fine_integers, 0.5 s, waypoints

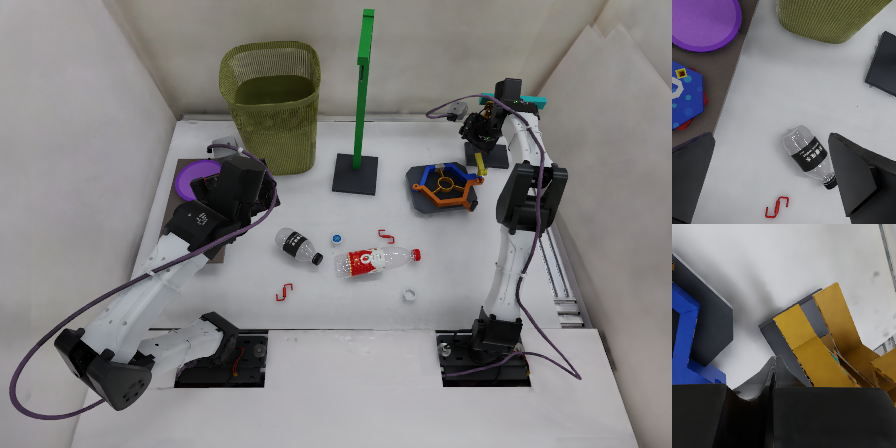R 557 -367 94, 47 22 -85, 80 -51 31, 0. L 271 236 263, 83 18 -53, 29 -95 12, 90. Camera -190 44 943, 50 -1 -87, -1 -100 0
55669,-36684,9449,25459,15312,8345,0,27094,23619,26335,-26752,-4868,-15017,8980

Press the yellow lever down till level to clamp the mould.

55935,-36523,6486,25382,15405,8424,0,27097,23606,26348,-26749,-4865,-15026,8980
